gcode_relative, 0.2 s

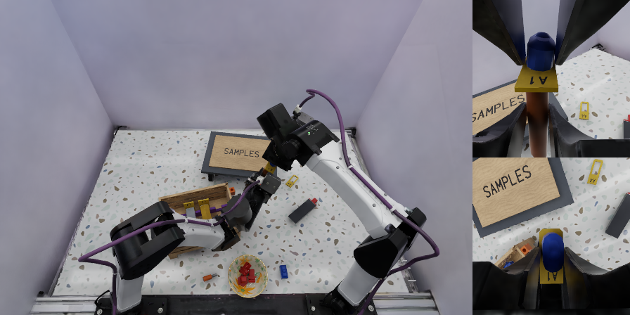R 355 -115 280, 64 -12 -76, -44 -87 -23, 27. L 348 -92 218, 87 -47 16, -43 -87 -23, 22. Camera -110 21 871, 62 -2 -78, -2 -100 2

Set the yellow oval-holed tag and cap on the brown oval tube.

T1 G91 G1 X0.0 Y0.0 Z0.0 A0.0 B0.0 C0.0 S0.0
T2 G91 G1 X0.1 Y0.7 Z-0.4 A0.0 B0.0 C0.0 S0.0
